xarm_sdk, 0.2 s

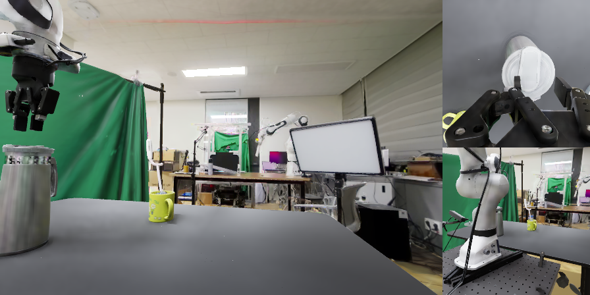R 359 218 286, 0 0 -100, -7 100 0, 49. Camera 54 -360 206, 96 27 8, 27 -96 1
arm.set_servo_cartesian([359.0, 217.7, 285.5, 179.9, -0.1, -175.9])
arm.set_gripper_position(470)

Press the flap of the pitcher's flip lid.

arm.set_servo_cartesian([361.0, 212.1, 339.1, 180.0, 0.0, -175.8])
arm.set_gripper_position(850)
